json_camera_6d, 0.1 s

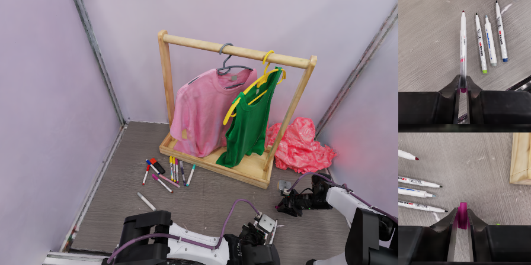R 334 311 825, -70 27 66, 32 -71 63, 13. L 179 387 728, 42 -3 91, 80 49 -35, 9. Camera 864, 1 -69 -73
{"right": {"position": [0.334, 0.311, 0.825], "rotation": [-0.638, -0.651, -0.410, 0.318, -0.708, 0.631], "gripper": 0.013}, "left": {"position": [0.179, 0.387, 0.728], "rotation": [0.435, -0.870, -0.233, 0.798, 0.492, -0.348], "gripper": 0.009}}

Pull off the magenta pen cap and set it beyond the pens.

{"right": {"position": [0.363, 0.316, 0.835], "rotation": [-0.554, -0.753, -0.356, 0.536, -0.649, 0.539], "gripper": 0.000}, "left": {"position": [0.205, 0.396, 0.738], "rotation": [0.305, -0.935, -0.184, 0.863, 0.352, -0.362], "gripper": 0.000}}
